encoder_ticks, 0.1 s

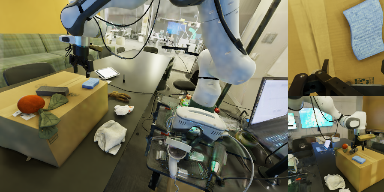R joints 25 33 -25 -96 23 129 -94, 690 61 331, 6 7 -100, -99 12 -5, 85. Camera 198 564 625, 17 -84 -52, -95 -28 15
2334,2426,1764,952,2309,3520,980,85

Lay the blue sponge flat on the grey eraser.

2331,2401,1758,918,2267,3510,916,85
